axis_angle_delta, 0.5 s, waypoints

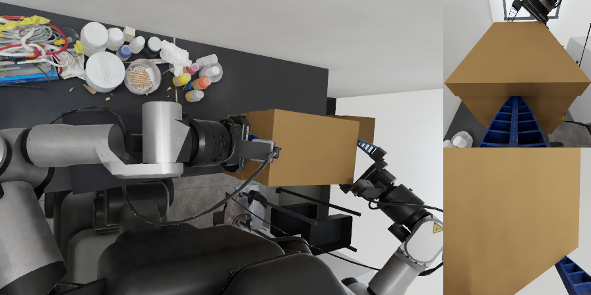R 235 -515 352, 60 26 -76, 79 -6 61, 102. L 260 -196 362, -5 -95 -30, -100 5 1, 0. Camera 299 199 885, -7 -49 -87, 4 -87 49

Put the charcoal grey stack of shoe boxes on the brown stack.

right position: 0.8 8.1 7.4; rotation: 0.18 -0.23 0.96 4.0
left position: -0.9 6.7 7.3; rotation: -1.00 0.03 0.01 15.4
